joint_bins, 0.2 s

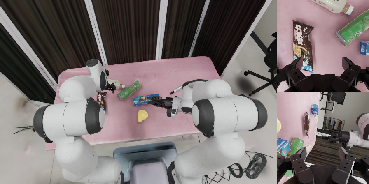R joints 8 -1 -11 -158 101 105 56, 409 -52 210, 32 93 -16, -14 21 97, 70. L joints -6 3 5 -134 -5 141 -43, 523 236 167, 5 -5 -100, 1 -100 5, 85. Camera -140 29 1135, 56 -1 -83, -7 -100 -3

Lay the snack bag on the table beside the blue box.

128 128 128 128 128 128 128 210 133 133 130 133 124 125 139 254
